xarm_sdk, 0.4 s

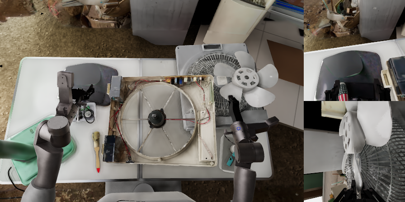R 433 -367 134, 91 -2 -40, -40 -12 -91, 7. L 474 254 169, 81 -7 -58, -11 -99 -4, 70. Camera 158 3 979, 30 -4 -95, -1 -100 4
right.set_servo_cartesian([432.9, -367.0, 133.9, -114.1, -6.9, -88.5])
right.set_gripper_position(80)
left.set_servo_cartesian([473.9, 254.2, 169.2, -176.3, -54.2, -9.5])
left.set_gripper_position(850)

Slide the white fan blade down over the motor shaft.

right.set_servo_cartesian([435.5, -375.3, 184.6, -103.4, -9.1, -89.1])
right.set_gripper_position(0)
